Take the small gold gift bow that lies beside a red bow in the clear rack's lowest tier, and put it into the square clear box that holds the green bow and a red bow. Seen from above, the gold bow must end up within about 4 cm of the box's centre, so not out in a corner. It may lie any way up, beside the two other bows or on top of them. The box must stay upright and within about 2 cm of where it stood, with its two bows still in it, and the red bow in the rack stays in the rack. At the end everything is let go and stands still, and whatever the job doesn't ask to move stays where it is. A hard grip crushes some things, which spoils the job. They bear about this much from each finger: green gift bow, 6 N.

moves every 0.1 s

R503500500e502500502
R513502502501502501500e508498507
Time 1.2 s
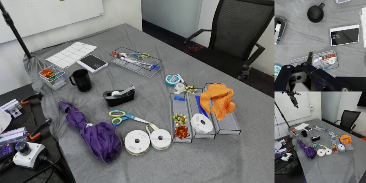C543 R417541437501599513439490579089e325473350

R529504503501505501500e518497515
R550507505502508502500e531496524
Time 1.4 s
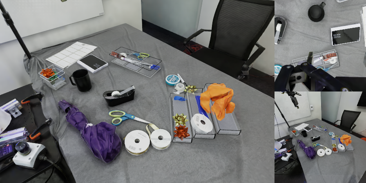C543 R420542437501599513441490580089e326473351

R571512505503511502500e546496534
R590518504503514503500e561499542
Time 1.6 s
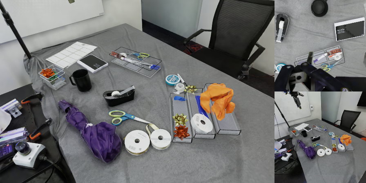C543 R429544436502599514445489583089e331473355

R605527500503517504500e573504547
R617537494502519504500e585511549
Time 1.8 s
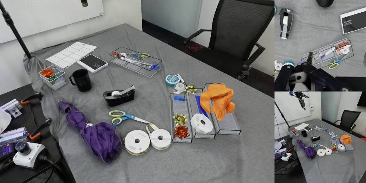C543 R444548434502599515453487587089e340473361

R627547485502520503500e593520548
R594536490501514502500e571519535
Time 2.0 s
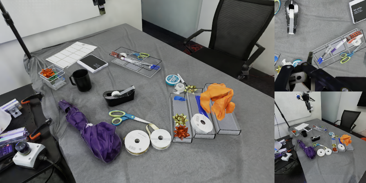C543 R461556430503599515462487592089e352475366

R597543482501515502500e574527532
R603550471500516501500e578536527
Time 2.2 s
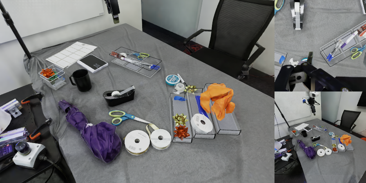C543 R473563426503599515469487594089e362478370

R616563453500519500500e587547524
R590550462500515500500e568540517
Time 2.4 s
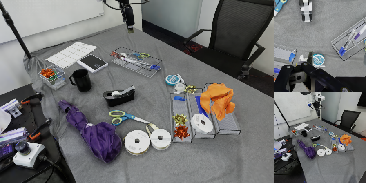C543 R488572418504599514478488597089e372483373

R589561454499515499500e570549513
R588568447498514498500e569557509
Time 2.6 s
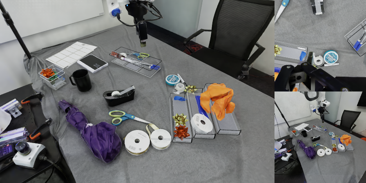C543 R500582410505599512486489598089e382489374

R590578433496516497500e571567504
R568559449497512498500e554554502
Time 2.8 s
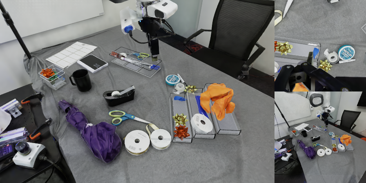C543 R511593398507599509494492599089e391497375

R563564446497511498500e552559497
R557564445497510498500e547562494
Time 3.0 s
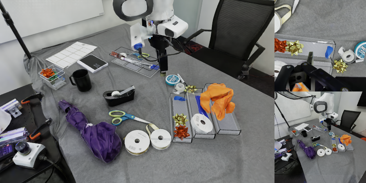C543 R518604389507600506499494600089e398505374

R554568438496511497500e545566491
R548569437496510497500e540567489
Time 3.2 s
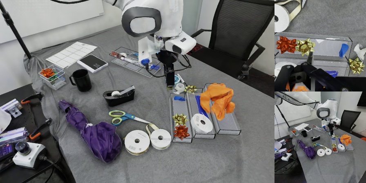C543 R524614379508600503504497600089e404513372

R540562444496508497500e533562488
R532548459497506497500e525553490
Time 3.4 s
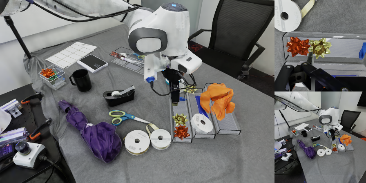C543 R528625369508600500509499600089e409521370

R525529476498504497500e517539494
R519512491500502498500e510524497
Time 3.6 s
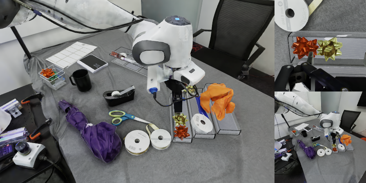C543 R530631364508600498511501599089e411526369

R515500500
R511494502
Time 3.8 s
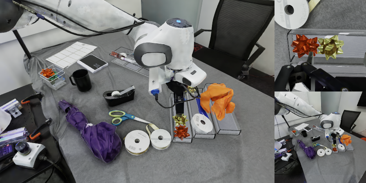C543 R531631364509600498511501599089e412528369

R508494502
R505495500
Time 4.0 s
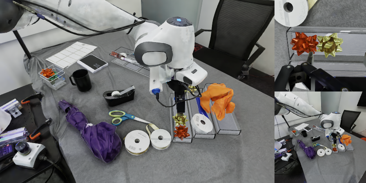C543 R532631365510599499510500599089e412528369

R504497500
R502498500
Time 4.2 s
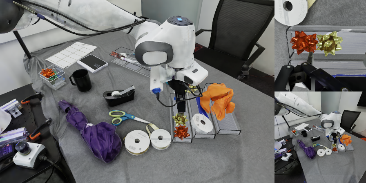C543 R533630365510599499511500599089e412528369

R501500500
hold
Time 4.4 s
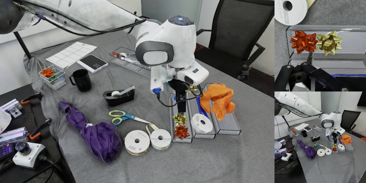C543 R533630365510599499511500599089e412529369

hold
hold
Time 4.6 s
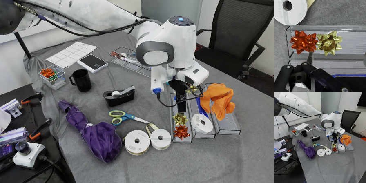C543 R533630365510600499511500599089e412529369

hold
hold
hold
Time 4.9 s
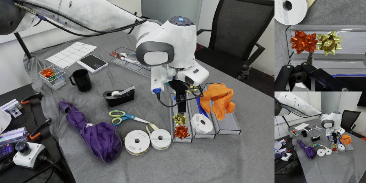C543 R533630365510600499511500599089e412529369

R501512498500500500476
R502524497500499500476
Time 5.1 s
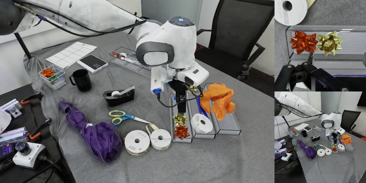C543 R533631365509600499511500599082e412530369

R503533496500499500478
R505536497500499499489
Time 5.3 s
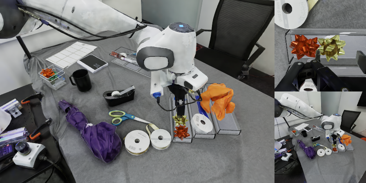C543 R532636364508600499512500599065e413532369

R508532499
R509521501500498497500
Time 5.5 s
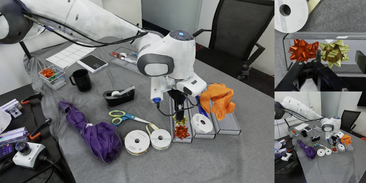C543 R532641363507600498512501599065e414536368

R510515502500498497500
R510512502501498497500
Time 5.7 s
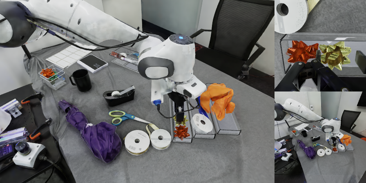C543 R532644363507600498511501599065e415538368

R510511502501499497500
R508510501501499497500
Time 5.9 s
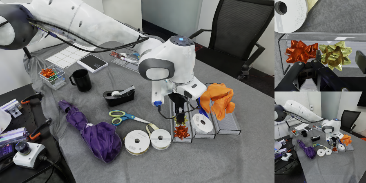C543 R533645363507600498511501599065e415540368

R508510501501499497500
R507510502501499497500
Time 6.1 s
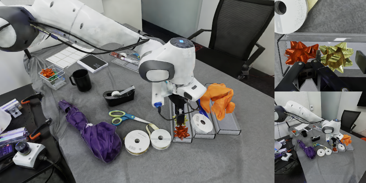C543 R533646363507600498511501599065e415541368

R508509502501499497500
R507508502501499497500
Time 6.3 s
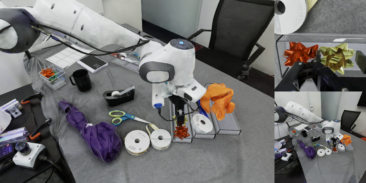C543 R533648363507600498511502599065e415542368

R507507502501499497500
R507506502502499497460
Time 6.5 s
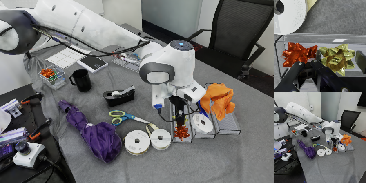C543 R533648363507600498511502599064e415543368

R507504502502499497460
R507503502502499497460
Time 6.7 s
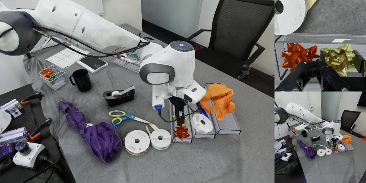C543 R533649363507600498511501599048e415543368

R506502502501499497460
R506502503501499497460
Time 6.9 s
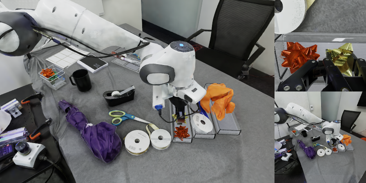C543 R534649363508600498511501599033e416543368

R504502502501499498467
R503501501501499499468
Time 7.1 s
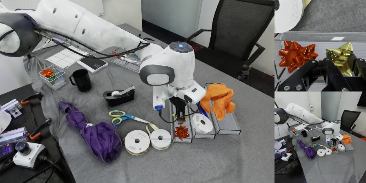C543 R535649364509600499511500599033e416544367

R501500500500499499468
hold
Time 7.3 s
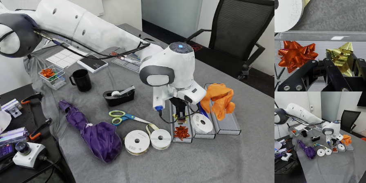C543 R535649364510599499511500599033e416544367

hold
hold
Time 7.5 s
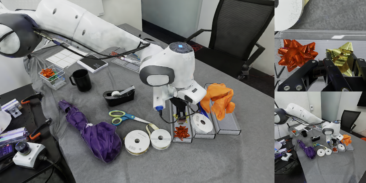C543 R535649364510599499510500599033e416544367

hold
hold
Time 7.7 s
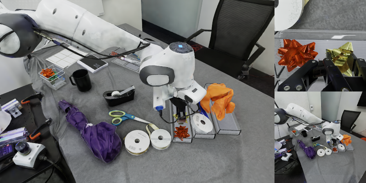C543 R535649364511599499510500599033e416544367

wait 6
R498489500
R497479500
R492461501
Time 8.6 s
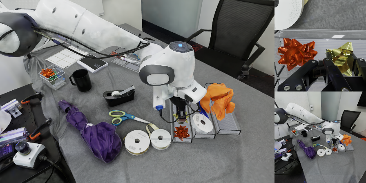C543 R536648364511599499510500599033e415542367

R487446502
R473436506
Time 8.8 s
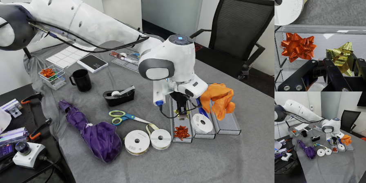C543 R536641365512599500510499600033e414537368

R460431510499499502490
R443438515499498503490
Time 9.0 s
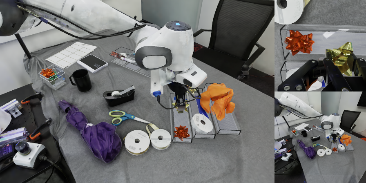C543 R533631367512599499509499600033e411527370

R432445519499498503490
R429459519500498502490
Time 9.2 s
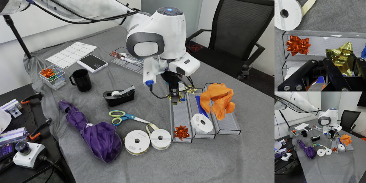C543 R526623371511599500507500600033e406516372

R431470516
R436477513500499501490
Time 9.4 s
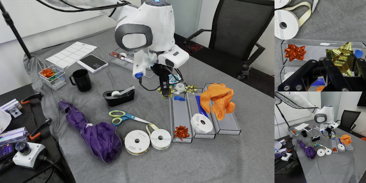C543 R517620375511599500506499600033e400507374

R452484506
R455485506
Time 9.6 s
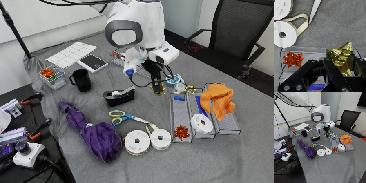C543 R510618378510599501504499600033e396502375

R457484507499501500490
R454483510
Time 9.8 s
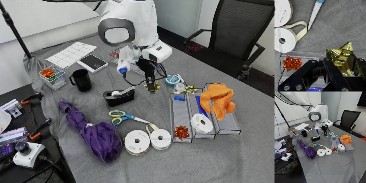C543 R504617379510599500503499600033e392498375

R464484508
R463484510499502500490
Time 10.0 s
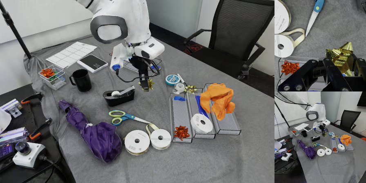C543 R499615382510600500502500600033e388494375

R461484510
R457484511499502499490
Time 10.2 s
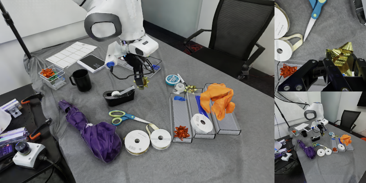C543 R493614384509600500501500600033e384491375

R466486508
R465486509
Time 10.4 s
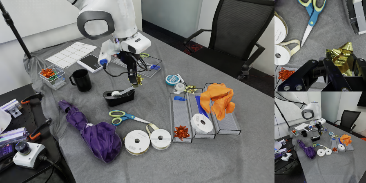C543 R488613387509600500500500600033e380488375

R463486510500503499490
R459486512
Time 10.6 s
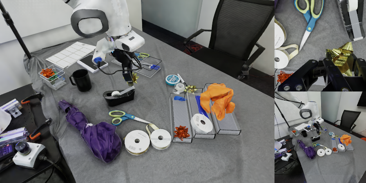C543 R482613389509600500500500600033e377486375

R468488509
R467487509500502499490
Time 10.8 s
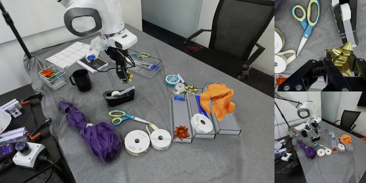C543 R477612392509600500499500600033e373483374

R466487510
R462488512
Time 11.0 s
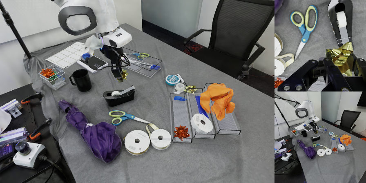C543 R472611394509600499498501600033e369481373

R470489509501503499490
R469488510501503499490
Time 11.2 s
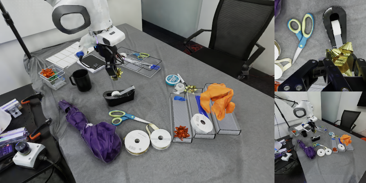C543 R466611397509600500497500600033e366480372

R467488511501503498490
R463488513500503498490
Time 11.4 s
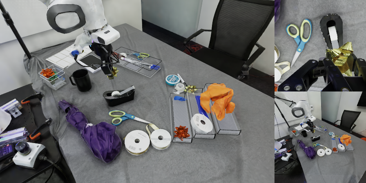C543 R461610399509600500497501600033e363478370

R471489511501503498490
R469489513501503499490
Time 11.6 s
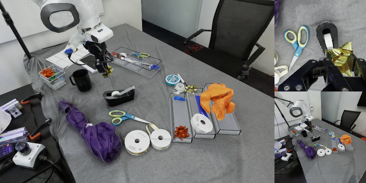C543 R455610401509600500496501600033e359477369

R468490513501503499490
R464490516501503499490
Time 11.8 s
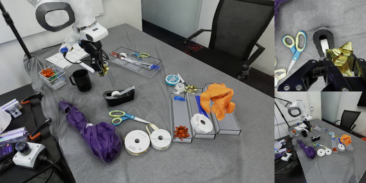C543 R450609404509600500495501600033e356476367

R473491512501503498490
R471490513501503498490
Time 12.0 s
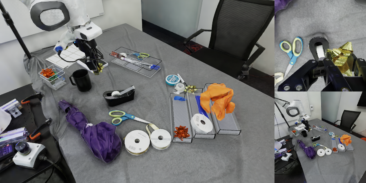C543 R445609406509600500495501600033e353475366

R469491514501503498490
R464491517501503499490
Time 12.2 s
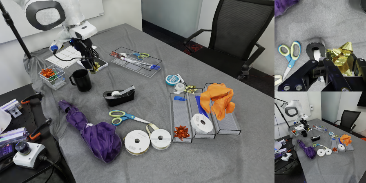C543 R439609409509600500494501600033e351474364

R473491513501503499490
R472491513501503499490
